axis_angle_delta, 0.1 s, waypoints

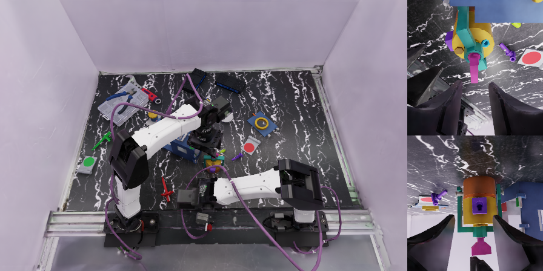R 138 7 79, 48 -6 -87, 19 98 4, 47. L 224 0 150, 2 -2 -100, 90 -43 3, 31. Camera -178 29 962, 50 1 -87, -1 -100 -1

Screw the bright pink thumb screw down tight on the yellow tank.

right position: 0.4 0.3 -1.2; rotation: -0.82 -0.39 0.42 2.6; gripper: 4.7
left position: 0.1 -0.1 0.0; rotation: -0.11 0.93 0.36 0.4; gripper: 3.0
